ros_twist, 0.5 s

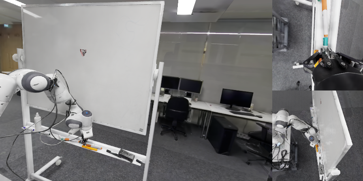R 577 -86 6, 25 23 -94, 95 11 28, 17. Camera -185 -739 702, 93 30 -20, 33 -94 11

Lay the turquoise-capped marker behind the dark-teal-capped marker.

twist: {linear: {x: -0.021, y: 0.091, z: 0.068}, angular: {x: 0.00, y: -0.02, z: -0.01}}
gripper: {position: 0.000}
